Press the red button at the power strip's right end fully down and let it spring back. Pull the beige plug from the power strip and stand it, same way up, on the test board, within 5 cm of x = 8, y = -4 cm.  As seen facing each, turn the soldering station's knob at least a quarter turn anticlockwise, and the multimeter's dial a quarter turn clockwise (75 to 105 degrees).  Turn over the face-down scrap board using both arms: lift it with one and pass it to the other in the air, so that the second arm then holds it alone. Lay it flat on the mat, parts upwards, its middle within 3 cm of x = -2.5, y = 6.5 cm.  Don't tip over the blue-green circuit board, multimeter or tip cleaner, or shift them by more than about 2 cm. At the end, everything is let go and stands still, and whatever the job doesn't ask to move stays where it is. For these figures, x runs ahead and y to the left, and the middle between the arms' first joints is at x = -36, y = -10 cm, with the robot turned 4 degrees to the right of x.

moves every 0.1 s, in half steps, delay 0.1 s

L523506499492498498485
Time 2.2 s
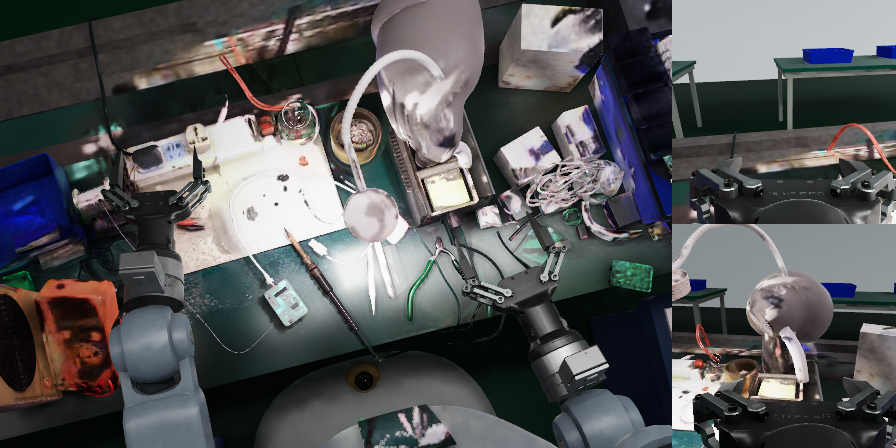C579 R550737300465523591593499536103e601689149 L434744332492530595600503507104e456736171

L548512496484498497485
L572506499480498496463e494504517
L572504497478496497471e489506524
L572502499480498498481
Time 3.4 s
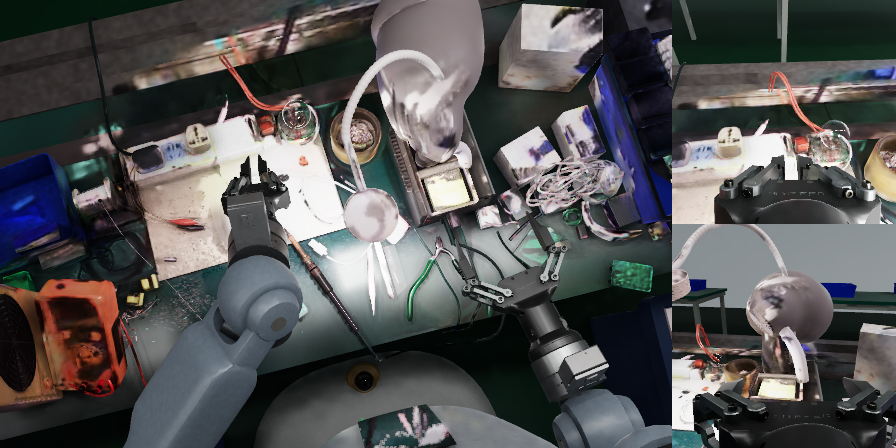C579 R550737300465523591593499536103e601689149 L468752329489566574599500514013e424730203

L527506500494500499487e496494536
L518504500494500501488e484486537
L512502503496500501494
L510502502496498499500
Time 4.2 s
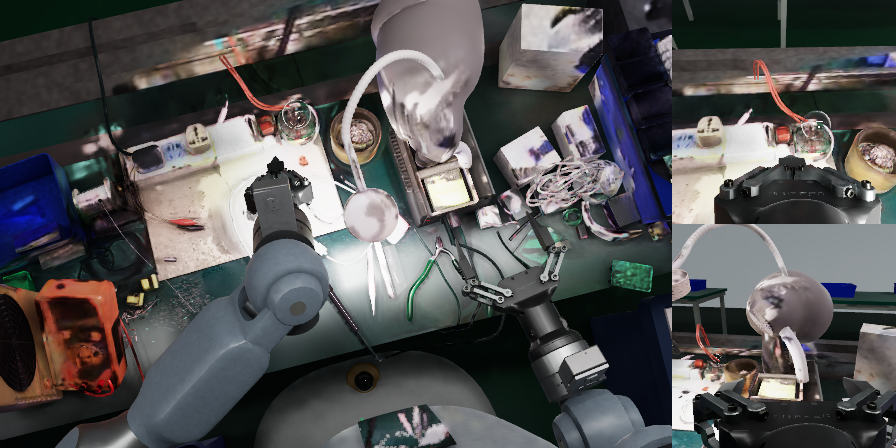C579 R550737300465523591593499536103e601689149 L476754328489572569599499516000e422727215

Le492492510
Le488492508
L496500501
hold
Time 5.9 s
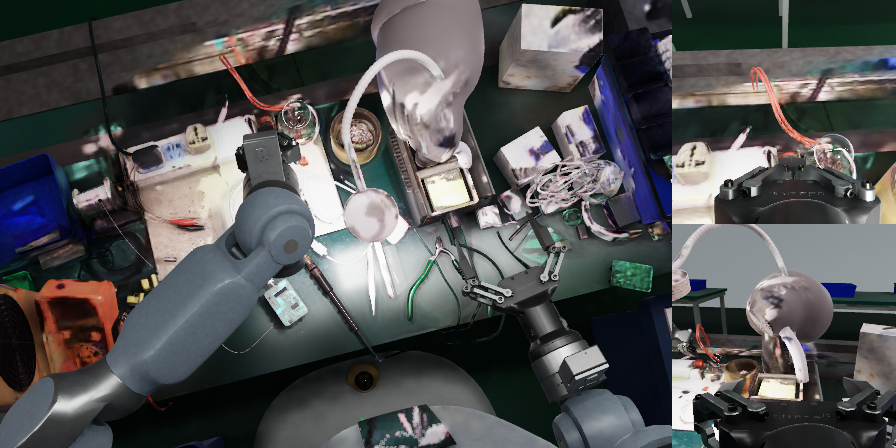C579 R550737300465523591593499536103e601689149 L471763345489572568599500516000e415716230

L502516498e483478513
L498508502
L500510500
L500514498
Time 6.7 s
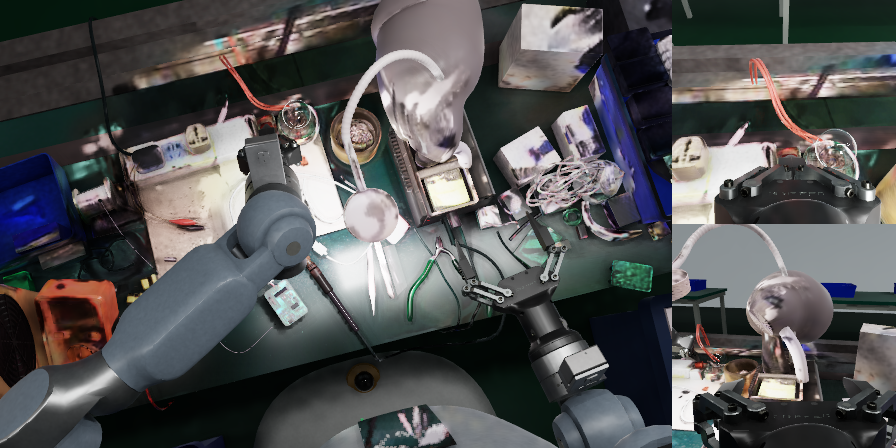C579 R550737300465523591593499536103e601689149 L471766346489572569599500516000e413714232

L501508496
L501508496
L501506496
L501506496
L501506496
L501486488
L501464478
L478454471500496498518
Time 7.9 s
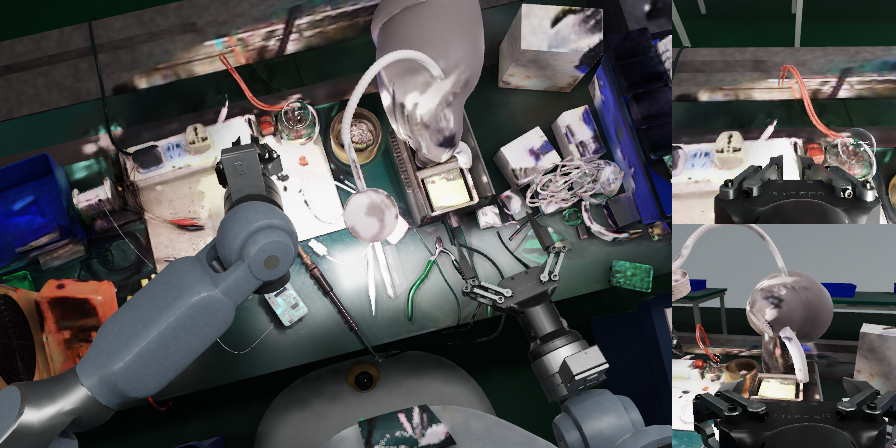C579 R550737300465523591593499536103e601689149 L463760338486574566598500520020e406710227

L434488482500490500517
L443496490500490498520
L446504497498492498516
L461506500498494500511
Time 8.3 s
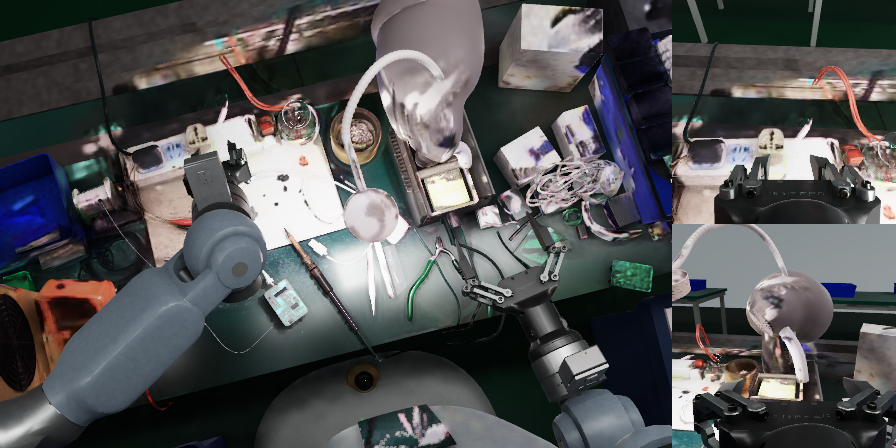C579 R550737300465523591593499536103e601689149 L450759335482574564596500527048e400705222

L475510511500496500506
L488518518
L488520520
L493516515
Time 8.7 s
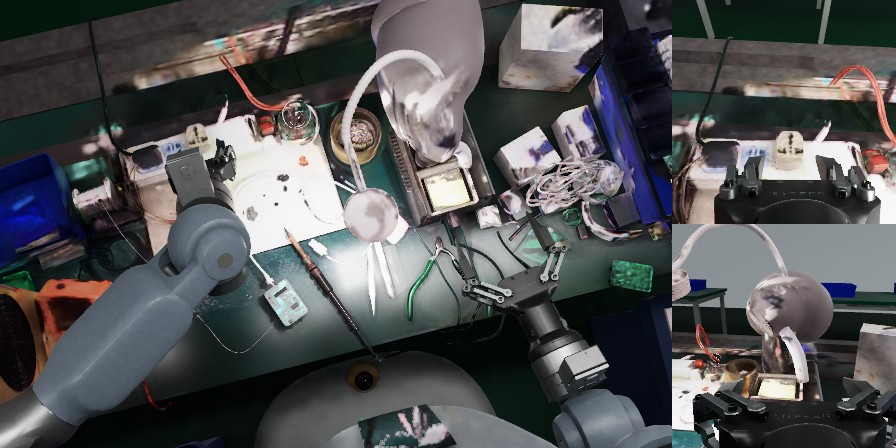C579 R550737300465523591593499536103e601689149 L445762337481575563596500529057e399704221

L495512513
L499508512
L499508512
L501506515
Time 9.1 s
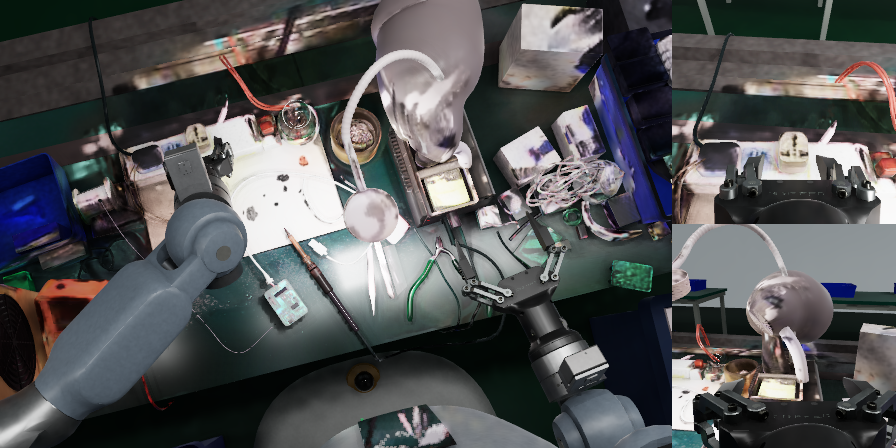C579 R550737300465523591593499536103e601689149 L444766339481575563596501529057e400705222

L499506514
L499504514
L500500508e498492510
L503496507e496492509
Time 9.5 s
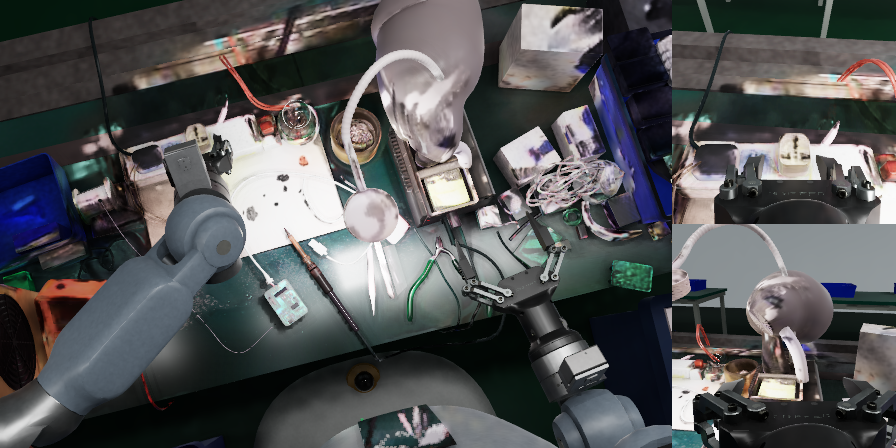C579 R550737300465523591593499536103e601689149 L443768340481575563596500529057e400705223

L503494505
L501494504
L499494504
L499494504
L502496502
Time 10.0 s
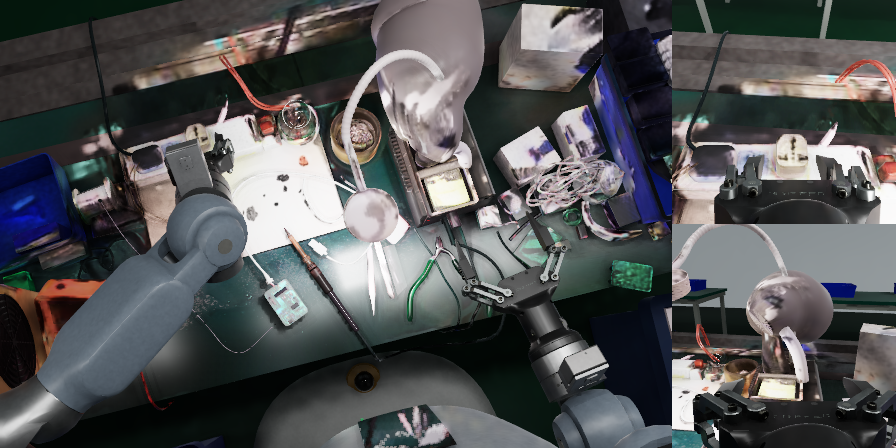C579 R550737300465523591593499536103e601689149 L444768341481575563596500529057e400704223

hold
hold
L503498503500500500488
L505500503500500500488
L504500501500500500460
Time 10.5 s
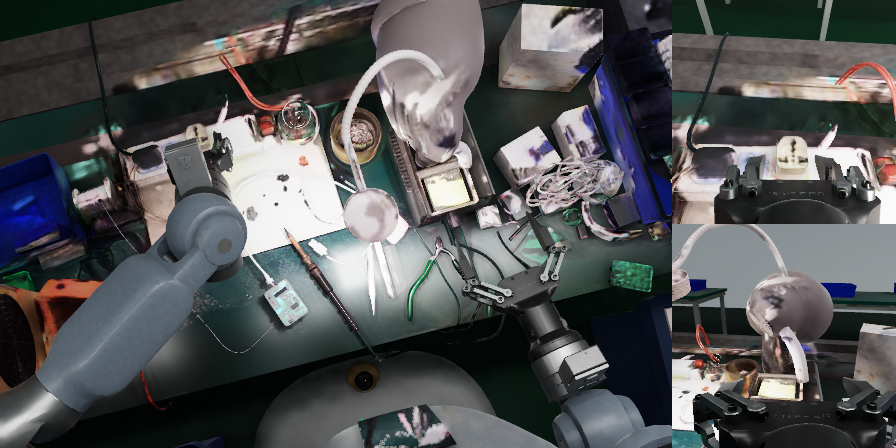C579 R550737300465523591593499536103e601689149 L444767341481575564596500529052e400704224

L500502498500500500460
L498500500500498500462
L500502500500500500468
L500500500500500500469
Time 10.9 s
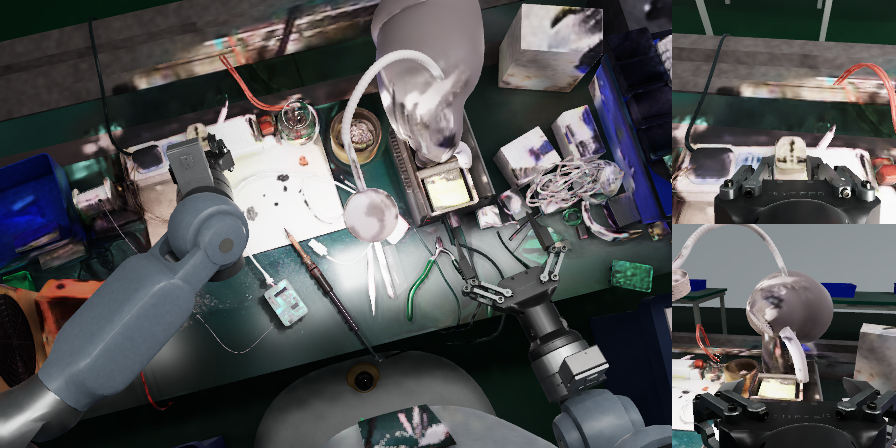C579 R550737300465523591593499536103e601689149 L444767341481575564596500529032e400705224

L500500500500500500469
L500490500
L500480500
L500464500
L499448504
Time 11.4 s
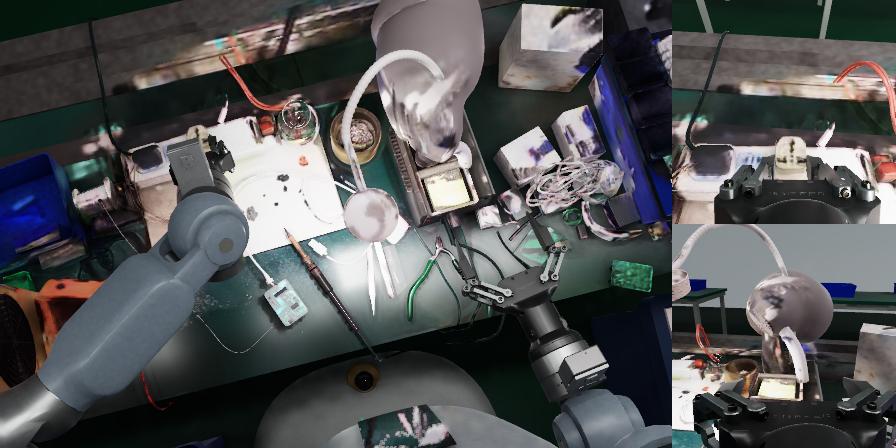C579 R550737300465523591593499536103e601689149 L444767340481576562596500529032e400704224

L519438490
L536428475510500502490
L554468456506502499490
L556500447504502501490
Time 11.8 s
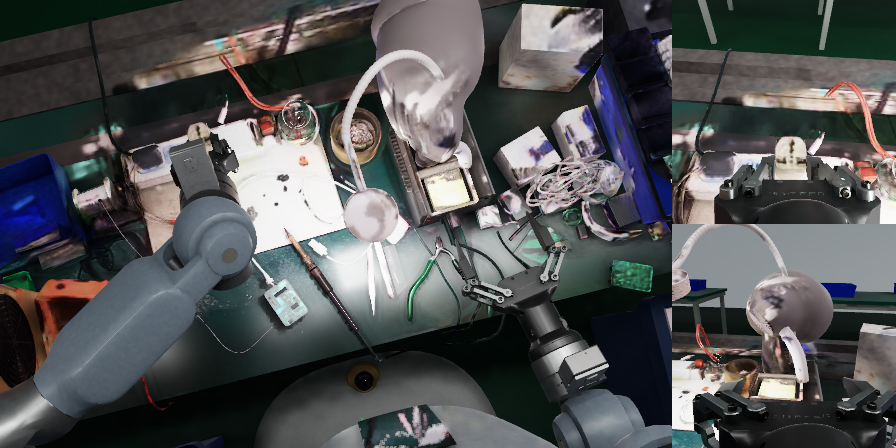C579 R550737300465523591593499536103e601689149 L448756337480574565595500530032e400704224

L554514446
L561512445502502498490
L556510447
L556512447502502500490
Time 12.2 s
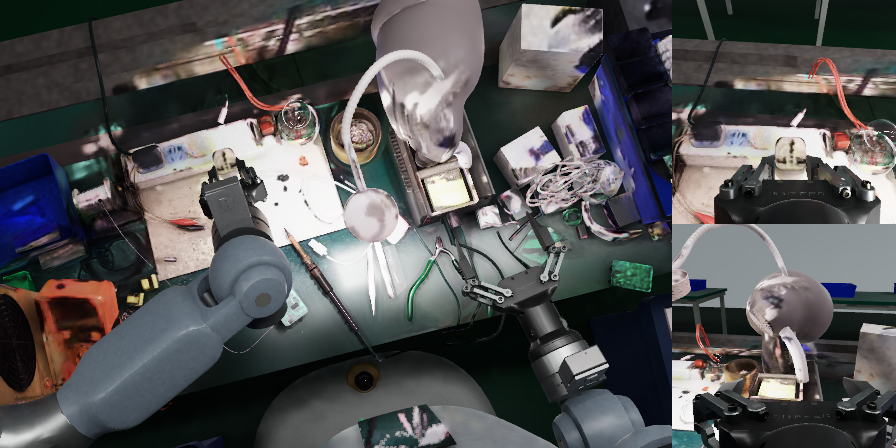C579 R550737300465523591593499536103e601689149 L458758327479572566595500530032e402708222

L553524452
L548536455502502500490
L537536461
L524524474e519526477
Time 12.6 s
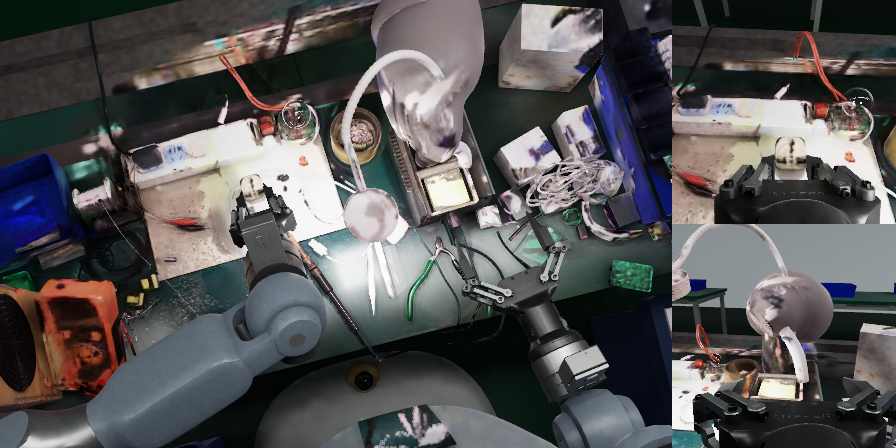C579 R550737300465523591593499536103e601689149 L467763318479570568596501529032e406713220

L511524488e515522477
L506528493
L501530494
L503524495
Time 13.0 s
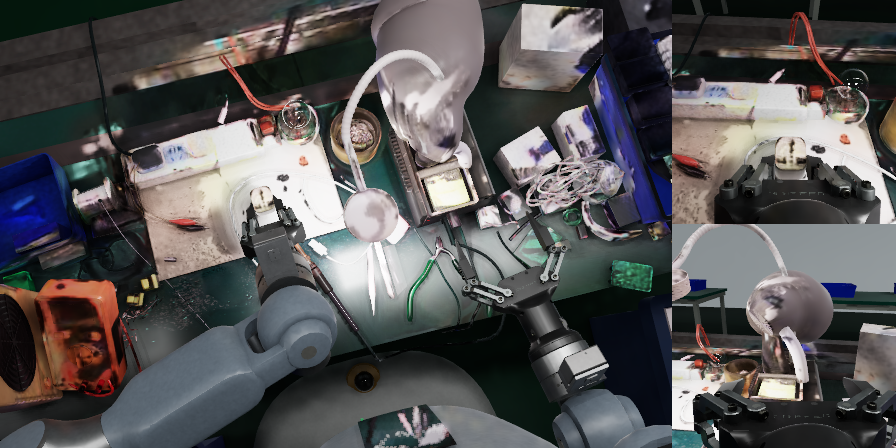C579 R550737300465523591593499536103e601689149 L470767315479570568596500529032e409717216

L503522495
L505514497e512514482
L502514498e512516480
L502514498
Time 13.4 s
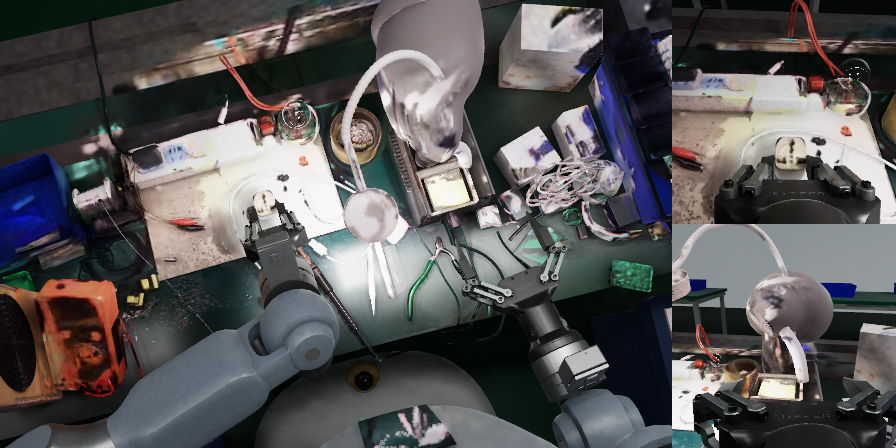C579 R550737300465523591593499536103e601689149 L470771315479570568596500529032e410718215

L498516500
L500514500
L500510498
L502504498e506508489
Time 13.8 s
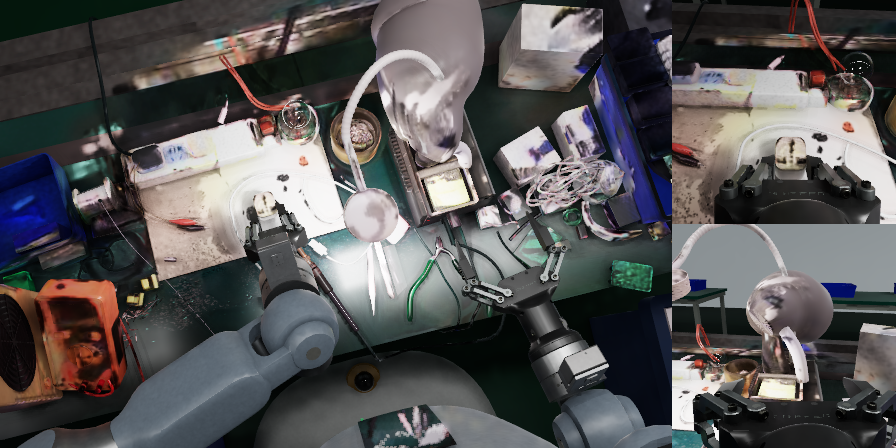C579 R550737300465523591593499536103e601689149 L470773315479570568596501529032e411719213

Le506508489
hold
hold
hold
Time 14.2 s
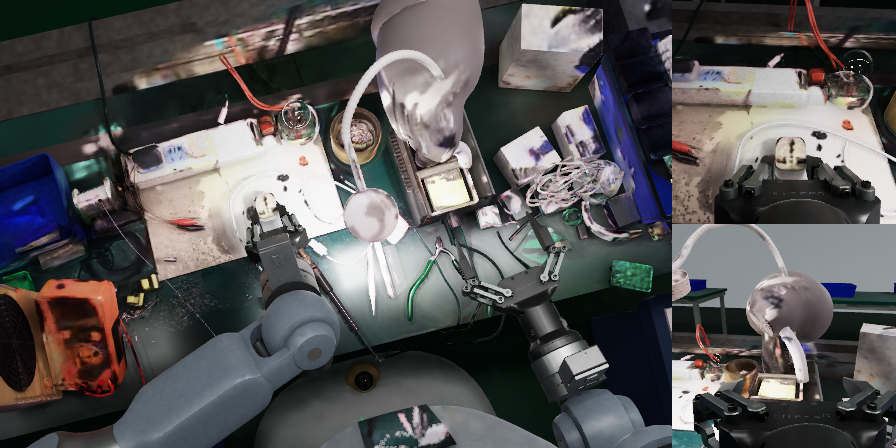C579 R550737300465523591593499536103e601689149 L470774315479571568596500529032e412720212

L500500500502500500523
L500500500502500500523
L500502498500500498520
L500502498500500500507
hold
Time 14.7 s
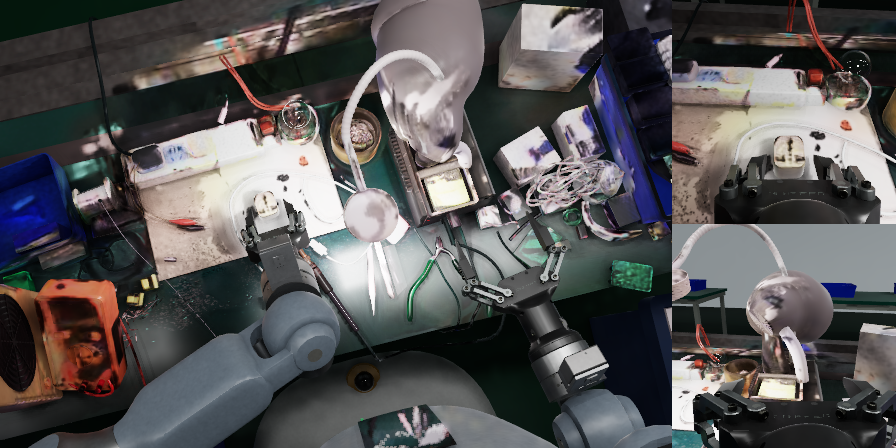C579 R550737300465523591593499536103e601689149 L471774315480570568596500529052e412720212

hold
hold
hold
L501476488504500501500
L501452476510500502500
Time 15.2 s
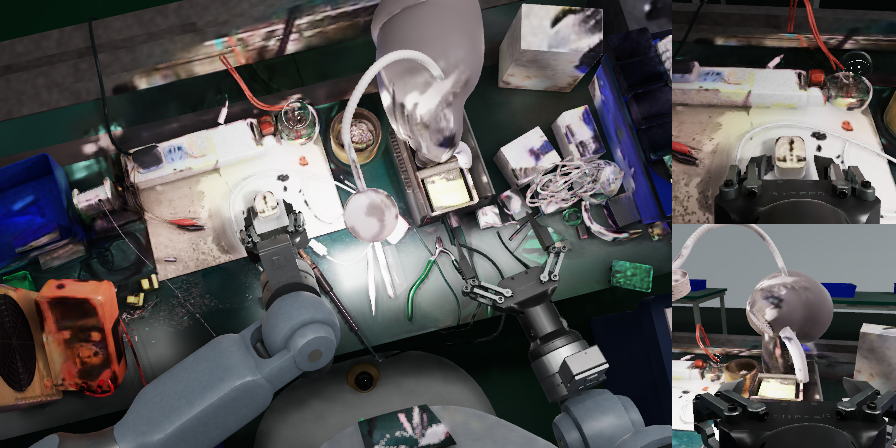C579 R550737300465523591593499536103e601689149 L470773314479570569596501529053e411720211

L495426454518502504500
L488416440522504505500e475488425
L476436438516506501500e468476411
L469458444510506500500
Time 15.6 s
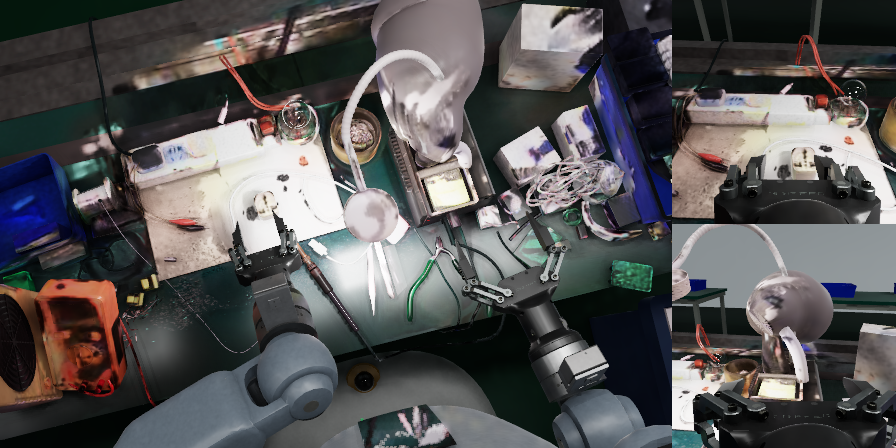C579 R550737300465523591593499536103e601689149 L467759306477560577596501528053e406717202

L457464452512504503500
L478476469508504500500
L476486466504506499493e473458445
L463478461508506500493e463436435
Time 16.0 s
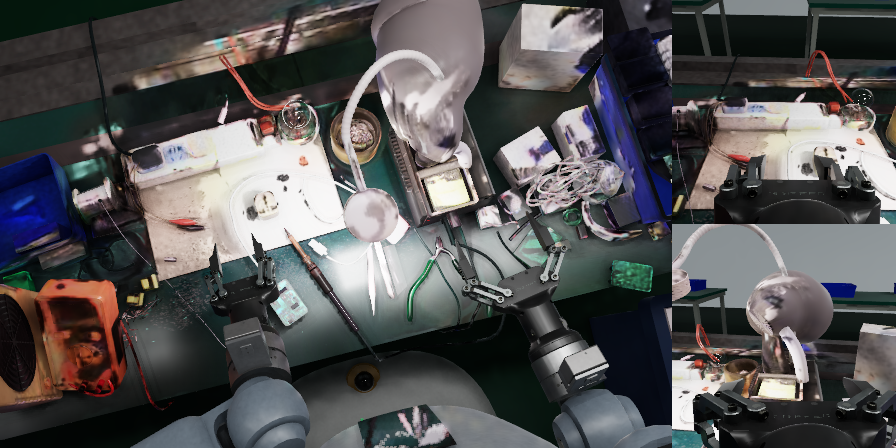C579 R550737300465523591593499536103e601689149 L460754297479554581597500525053e398707190

L447478450510504502495
L470484469506504501500
L472486467504504501500
L464480460506506501500
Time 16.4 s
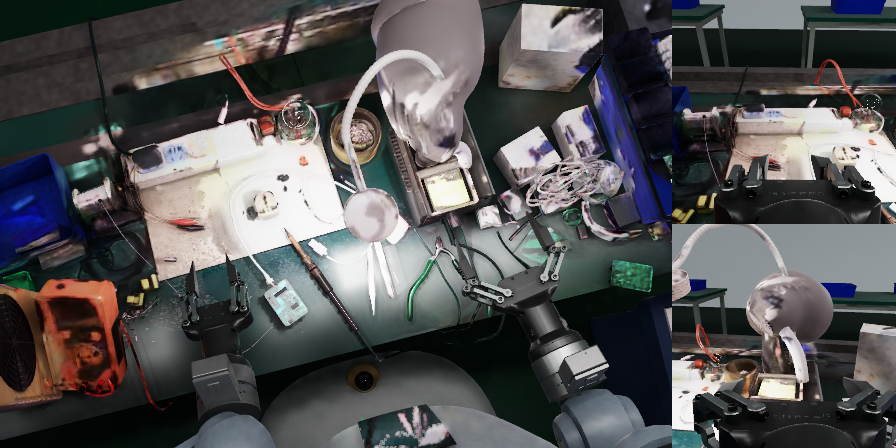C579 R550737300465523591593499536103e601689149 L452750290481549585597500522047e390693180

L452480447503508503500
L473488466
L475490466498504500492
L466486456498506498492
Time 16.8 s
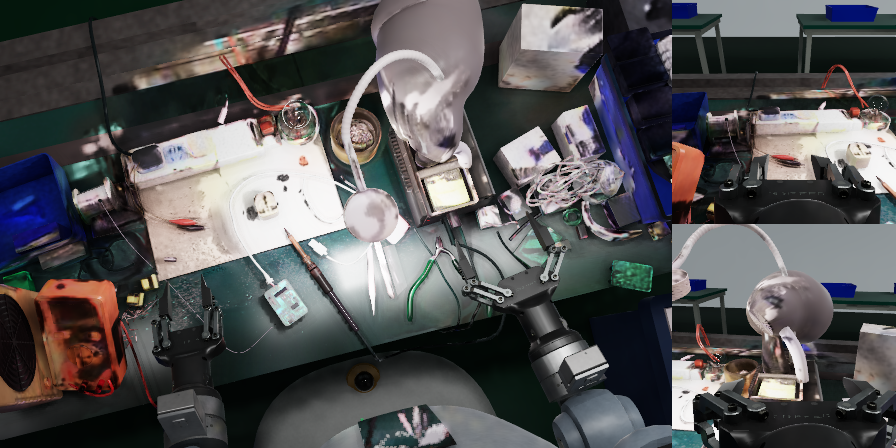C579 R550737300465523591593499536103e601689149 L444747282483547587598500519046e384674177

L454484445496506501494
L473492464
L477492464494504499495
L467490452492506498495
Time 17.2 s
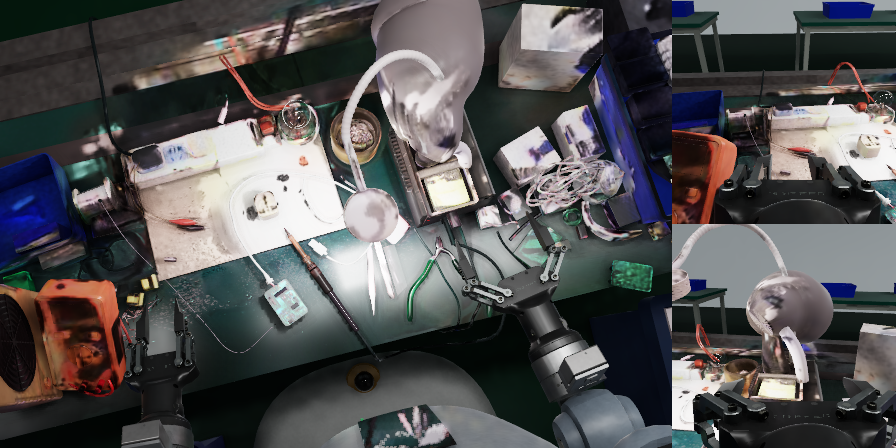C579 R550737300465523591593499536103e601689149 L436745273486549586599501516039e381654179

L455490441488508499500
L475496464492504498500
L475494464490504500495
L470496451484506499495
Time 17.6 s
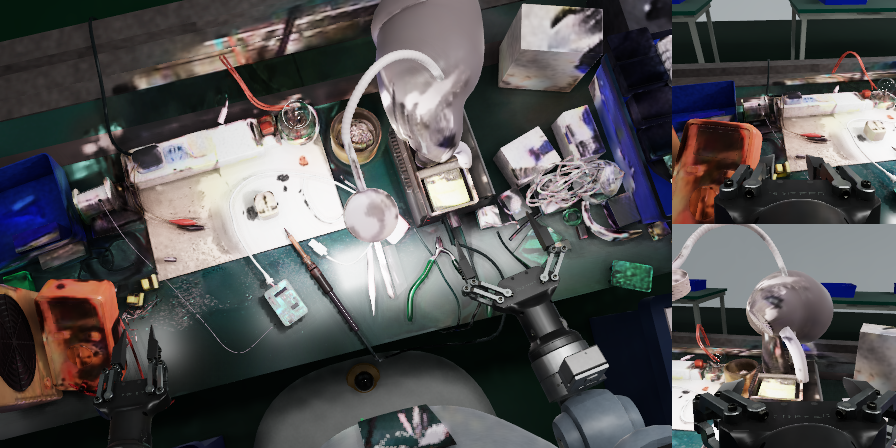C579 R550737300465523591593499536103e601689149 L429744264490554583599500512035e383633183

L458494440480506500500
L475496462488504499500
L479496465488504499495
L476498458484504497495e539432492
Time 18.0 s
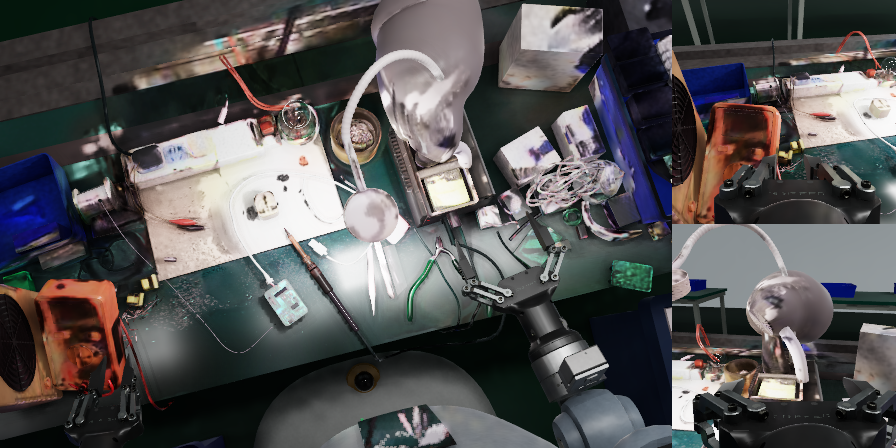C579 R550737300465523591593499536103e601689149 L423743255493563577600501509030e388615189

L470496459484504499500e541432478
L473494474490504500500
L478496479491504502500
L484498480494502501500e522476474
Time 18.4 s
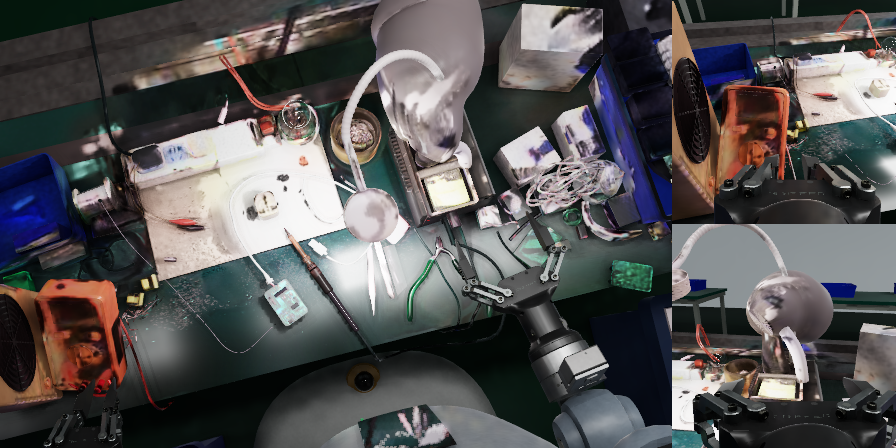C579 R550737300465523591593499536103e601689149 L418742248496571571600500505026e395604188

L490500481494502499500e521482459
L486496491496500501500
L486496491
L492498490496502499500e518488465
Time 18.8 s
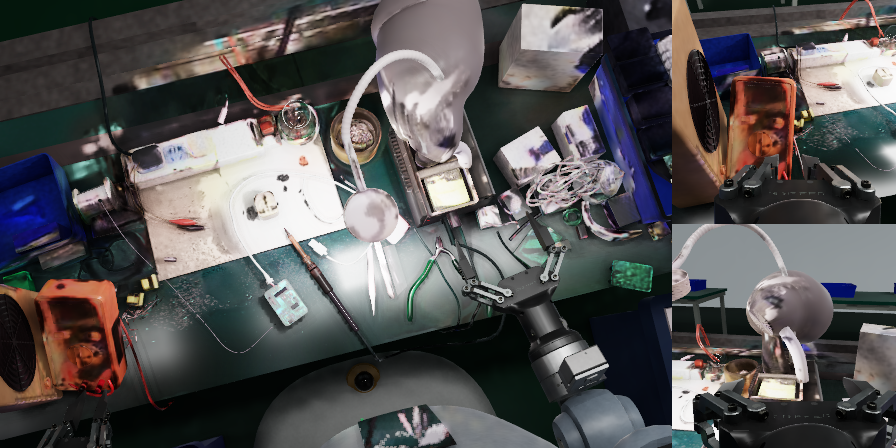C579 R550737300465523591593499536103e601689149 L416743244497574568600500504026e398600184

L490500488e522488456
L487494495498500502500
L493498496
L500496502e506498489
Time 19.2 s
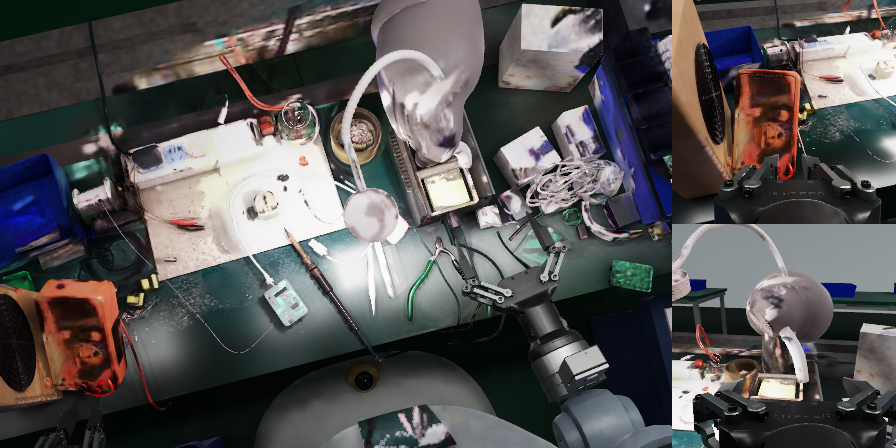C579 R550737300465523591593499536103e601689149 L414743242497576565600500504026e401598179

L503498505e503500488
L501498504
hold
hold
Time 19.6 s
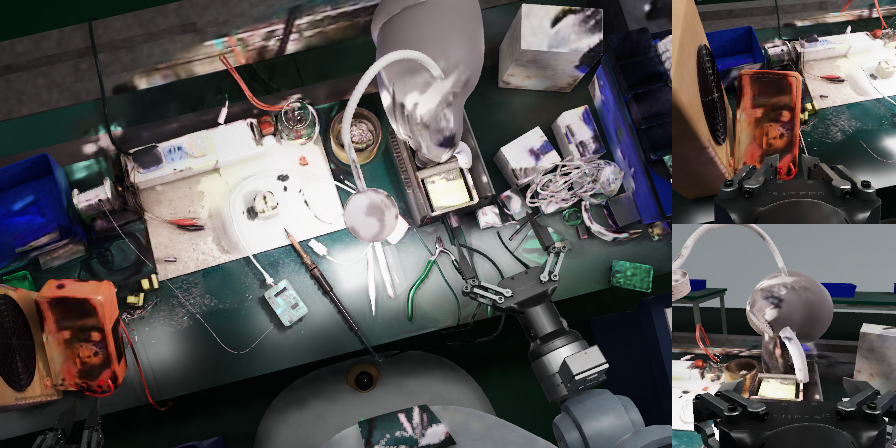C579 R550737300465523591593499536103e601689149 L414743242497576565600500504026e402598178

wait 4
L490510510498502500500
L477518522496504499500
L462526535496506501495
L458528536496506501495e479532485
L465524531498506502500e483528486
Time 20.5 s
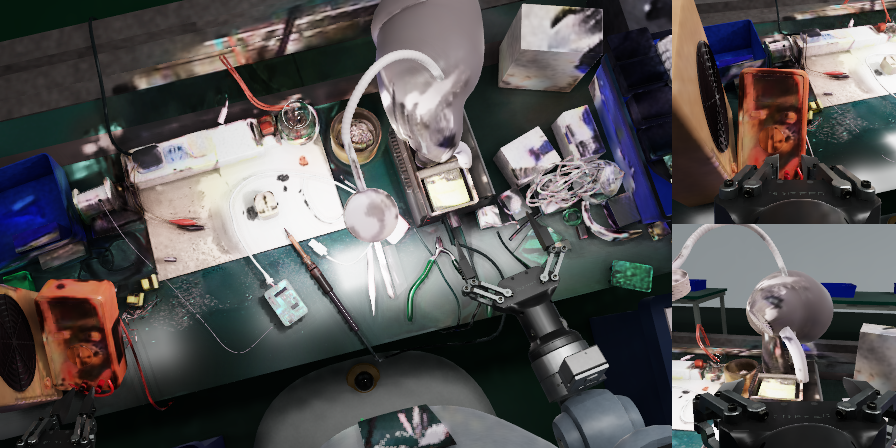C579 R550737300465523591593499536103e601689149 L410747246500578562600499501024e400601177

L472520527
L483520521
L486518519498502502500
L486516516
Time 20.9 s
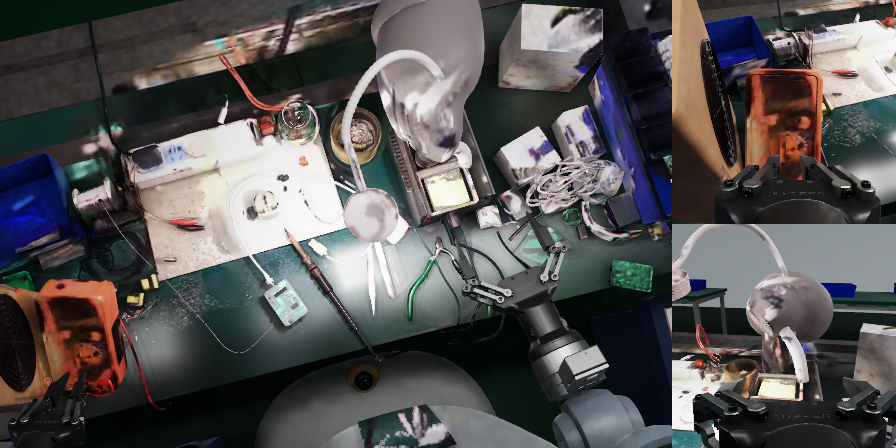C579 R550737300465523591593499536103e601689149 L406751251501579561600499498021e396606176

L491512514
L496512509
L494512509
L494514509
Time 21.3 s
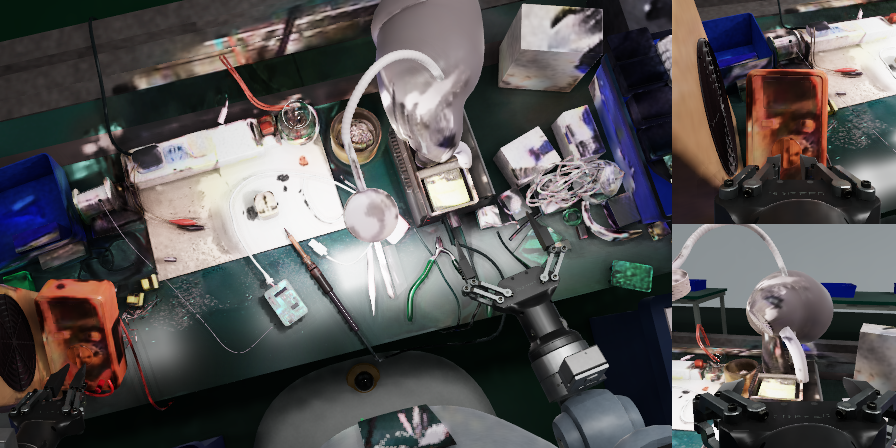C579 R550737300465523591593499536103e601689149 L406754254502579561600500498021e394610176

L494514509
L495508505
L496504501
L496502499
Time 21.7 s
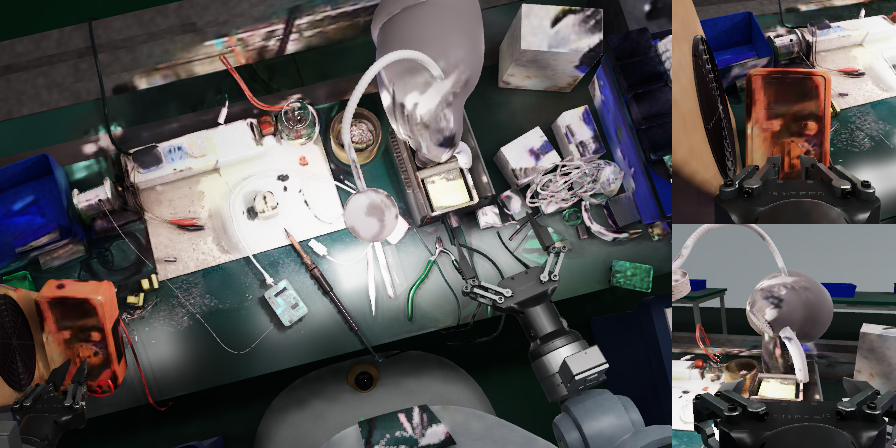C579 R550737300465523591593499536103e601689149 L405755255502579561600500498021e392612176

L497502497
L497502497
L497502497
hold
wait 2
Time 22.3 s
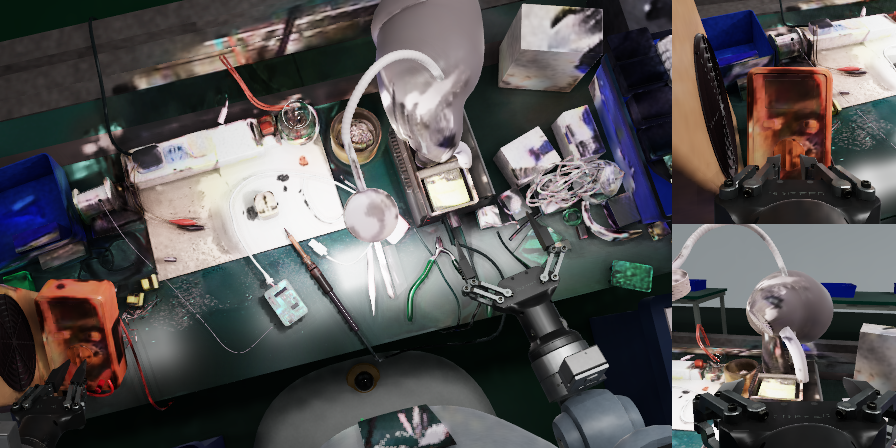C579 R550737300465523591593499536103e601689149 L405756255501579561600500498021e392612176

hold
L497504503
L497506505
L499506506
L500504502
L500504502
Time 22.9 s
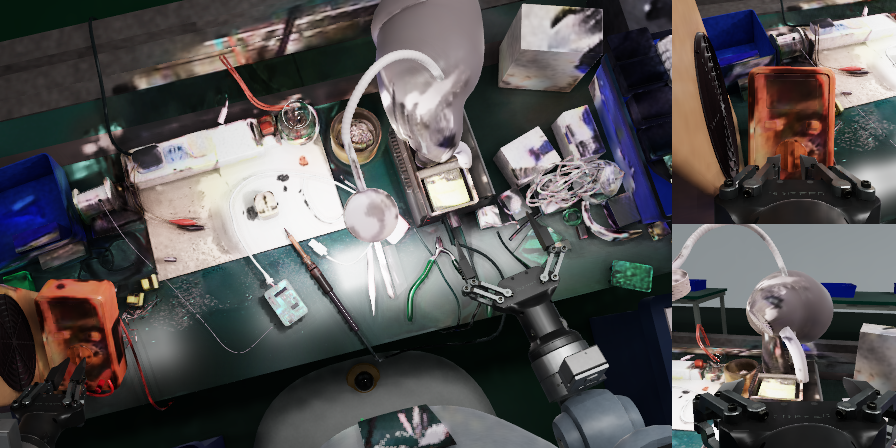C579 R550737300465523591593499536103e601689149 L404756256501579561600500498021e392613176

L500504502
L502502502
L502502502
L501502504
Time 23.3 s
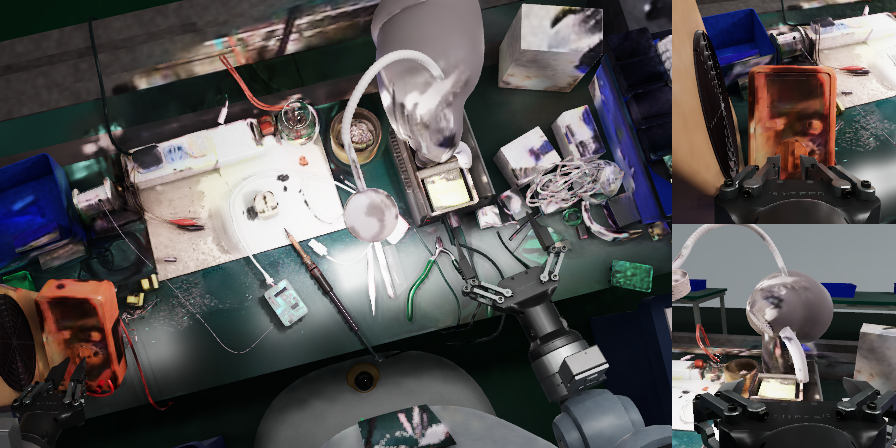C579 R550737300465523591593499536103e601689149 L404757256501579561600500498021e391614176

L501504504
L500504502
L500504502
L500504502
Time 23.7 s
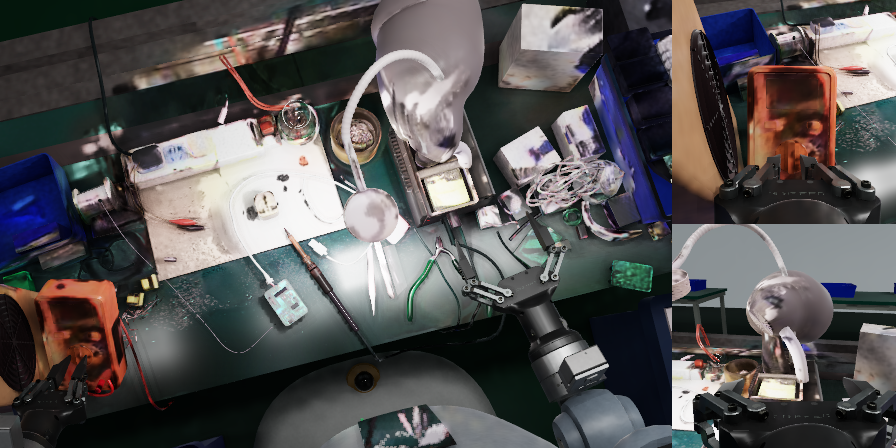C579 R550737300465523591593499536103e601689149 L404757256501579561600500498021e391615176

L500500500
hold
L500498500
L500498498
hold
L500498498500500500491
L500496498500500500491
L500498498500500500481
L502500498500500500485
L502500498500500500493
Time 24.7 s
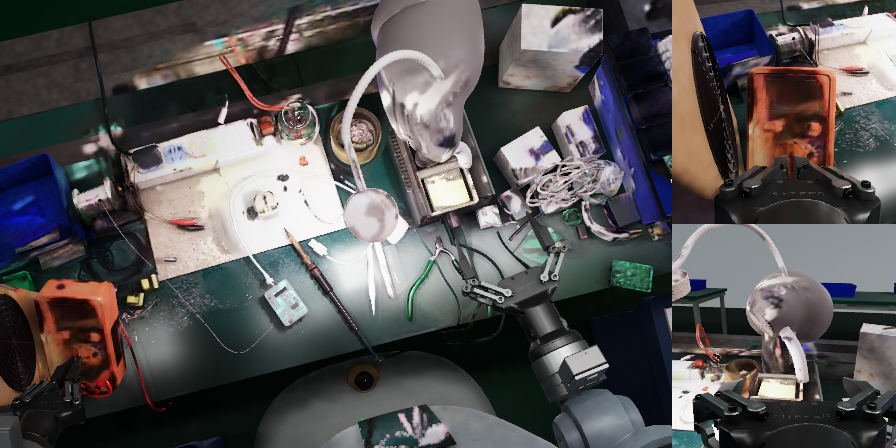C579 R550737300465523591593499536103e601689149 L404757256501579561600500498008e391614176

L500500498500500500492
L500500500500500500492
L500500500501518515492
L500500500500538529492
L500500500501558545492
L500500500500572557492
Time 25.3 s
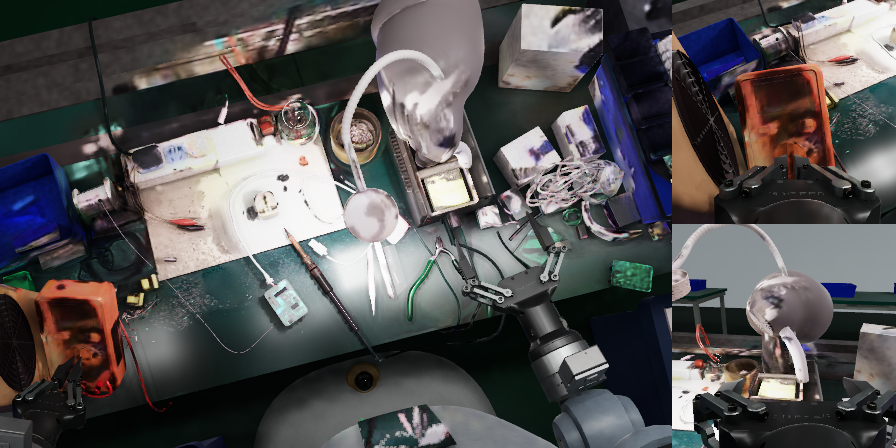C579 R550737300465523591593499536103e601689149 L405757256501579561596516478008e391614177

L500500500501580562492
L498500500501584564492
L498500500501582564492
L498500502501580564492
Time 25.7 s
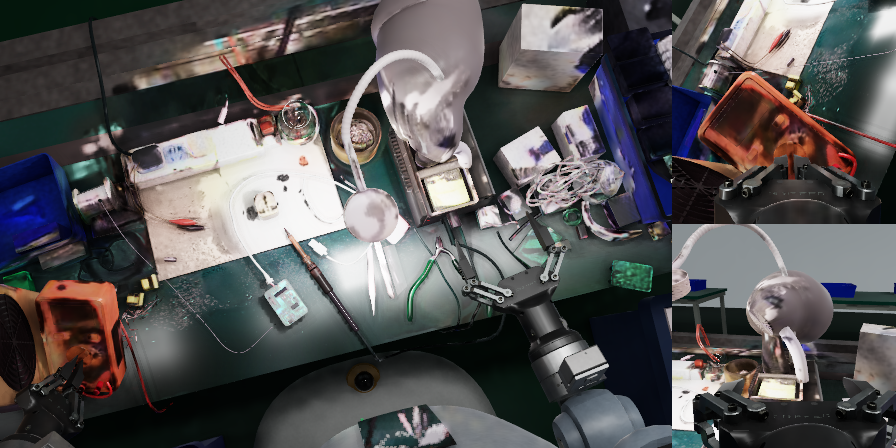C579 R550737300465523591593499536103e601689149 L405757256502579561551552432008e391612181

L498500502501564551492
L498500502501550541492
L498500502501528523492
L498498502501506506492
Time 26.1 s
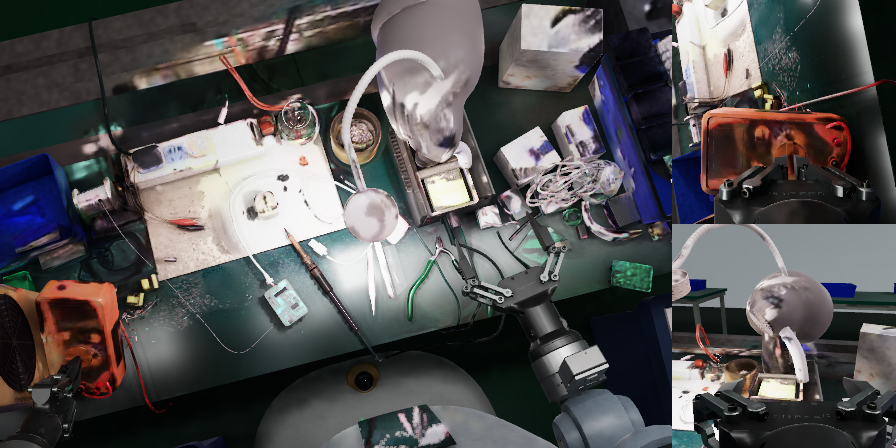C579 R550737300465523591593499536103e601689149 L405758255501579561498561421008e391611185

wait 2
L497498503
L497498503
L498500502
hold
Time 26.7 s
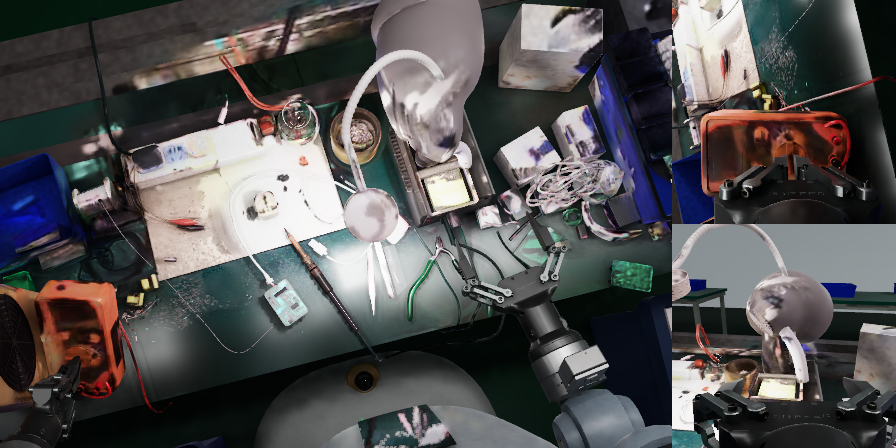C579 R550737300465523591593499536103e601689150 L405758255501579561497561421008e391611186

R498512498493500505491 L500500502500500500514
R499524494486500509491 L500500502500500500514
R498536491479500514476e554494526 L500484490500500500513
R498546491474500515481e567494533 L502468474498500500505
R492548488474498515469 L514460464
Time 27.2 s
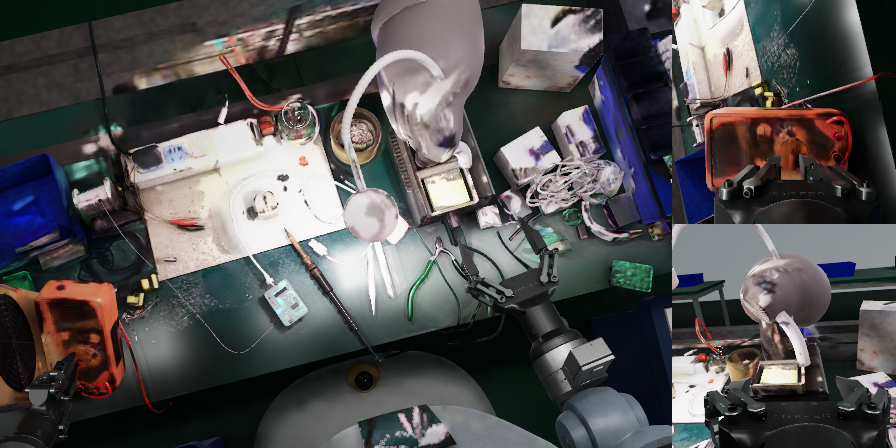C579 R550743298464531588593511534086e605689152 L404755254500579562496561421021e392608186

R498540491477500513479 L524462466
R499530494481500510486 L527470471
R500516498491500506500e525500516 L518482483
R498518498491500506483e529498518 L515488487
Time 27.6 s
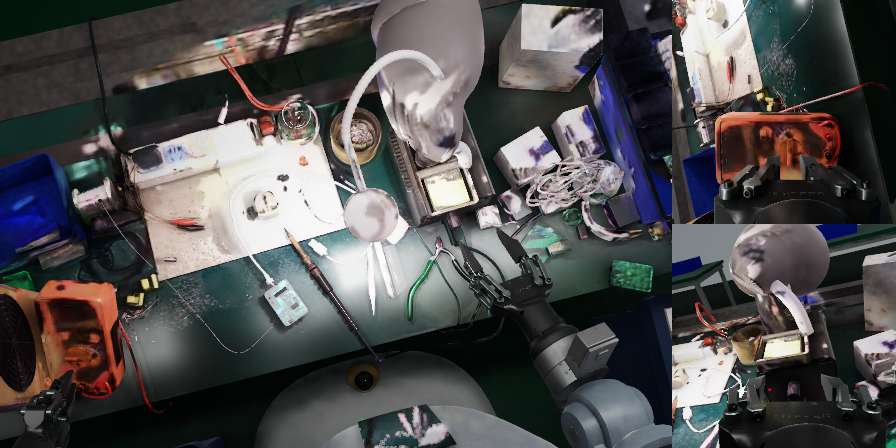C579 R550750296461541583592524532060e610689155 L407748249500579561496561421022e398599188

R497524493488500508484 L515488489
R499522496488500508488 L515490489
R499518496489500506500 L514490491
R500512498493500505500 L512492492
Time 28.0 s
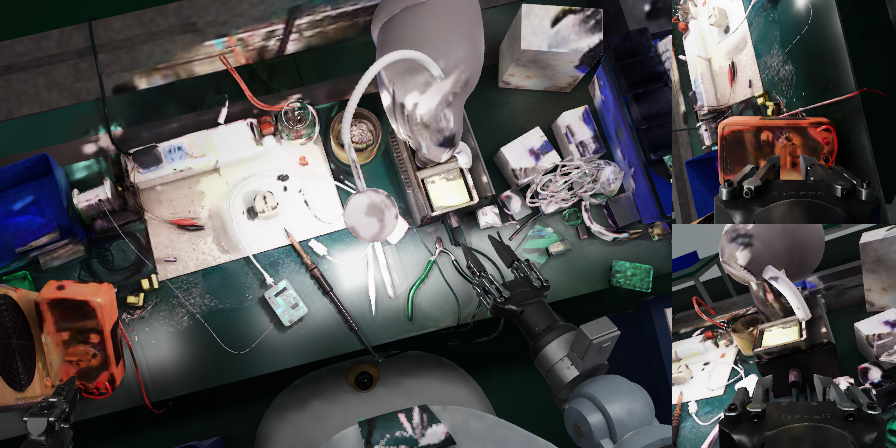C579 R549755295459545579590532529045e614690157 L409746247500579561496561421022e400596188

R500512498493500505492 L509496496
R502516498491500504492 L505500497
R500514500493500505494 L502500498
R500508500
